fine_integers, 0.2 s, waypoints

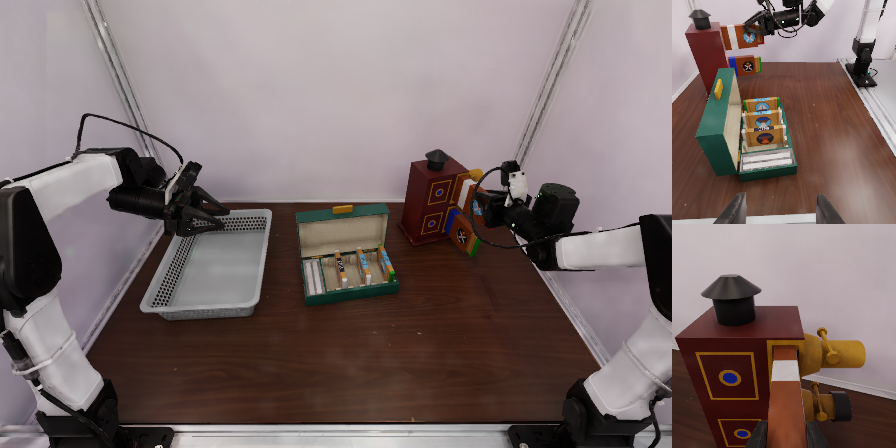R 474 -356 216, 95 31 -9, 31 -95 1, 21. L 332 243 260, 1 -96 -29, -100 -1 0, 42. Camera -176 10 659, 77 0 -63, 0 -100 0
47410,-35611,21591,-21526,-3528,-19636,2102,33190,24289,25992,14309,-14120,10610,4158

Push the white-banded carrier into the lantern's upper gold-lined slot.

48129,-35433,21406,-21593,-3296,-19544,0,33177,24287,25992,14308,-14122,10610,4198
